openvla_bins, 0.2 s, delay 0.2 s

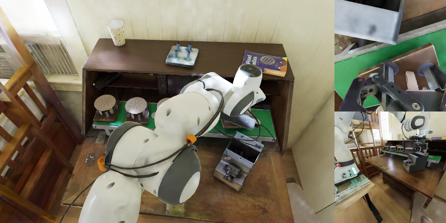R 299 49 996, 9 53 84, -90 -32 30, 83. Camera 947, -4 -63 -77

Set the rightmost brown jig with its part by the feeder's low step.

128 128 128 128 128 128 198
